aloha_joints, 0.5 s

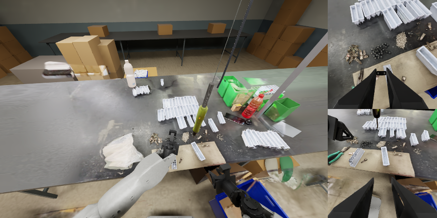R joints 39 -45 13 133 -37 -23 -25, 340 -206 146, 79 21 -58, 25 -97 0, 42. L joints 11 26 -47 -109 64 44 -56, 514 17 116, 63 -12 -77, -22 -97 -4, 24. Torso joints -42. Base. Camera 156 61 804, 71 0 -70, 0 -100 0
[0.200, 0.451, -0.818, -1.904, 1.122, 0.769, -0.984, 0.26, 0.685, -0.787, 0.234, 2.319, -0.649, -0.395, -0.431, 0.47, -0.042, 0.000, 0.000, 0.000]

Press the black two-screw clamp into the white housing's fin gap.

[-0.056, 0.202, -0.627, -1.947, 0.845, 0.836, -1.017, 0.00, 0.685, -0.787, 0.234, 2.319, -0.649, -0.395, -0.431, 0.49, -0.042, 0.000, 0.000, 0.001]
